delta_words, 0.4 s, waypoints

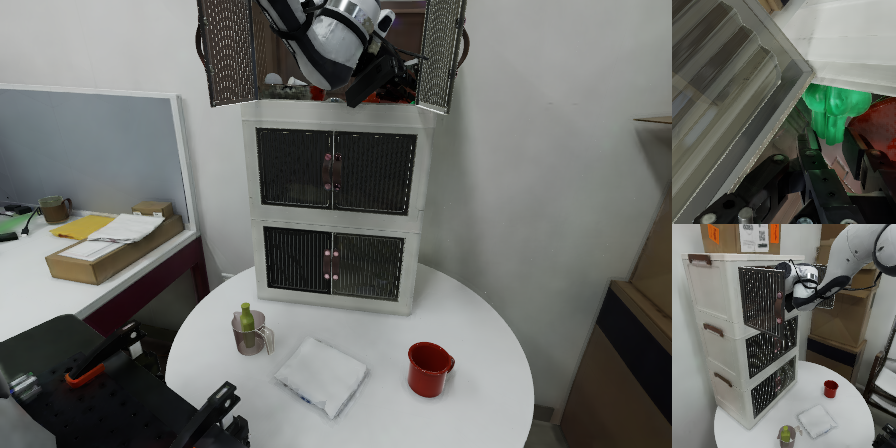R 201 32 849, 81 50 31, -57 54 62, 24. Camera 624, 1 40 92, 100 -2 0

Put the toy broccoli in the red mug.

R down 3 near 2 open 15
